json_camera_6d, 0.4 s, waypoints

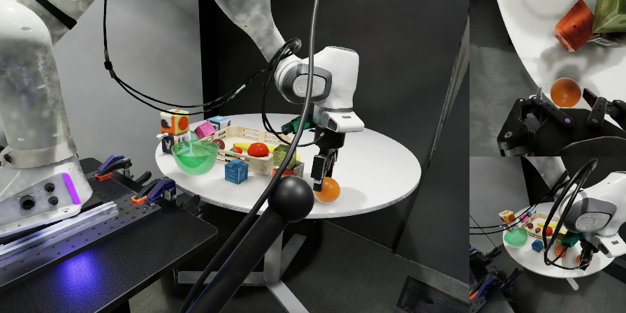R 235 76 811, -2 93 37, 53 -31 79, 84. Camera 437, 0 -92 -39
{"arm": {"position": [0.235, 0.076, 0.811], "rotation": [-0.847, -0.215, 0.486, 0.531, -0.305, 0.790], "gripper": 0.084}}

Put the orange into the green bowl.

{"arm": {"position": [0.248, 0.094, 0.819], "rotation": [-0.848, -0.211, 0.486, 0.530, -0.330, 0.781], "gripper": 0.084}}
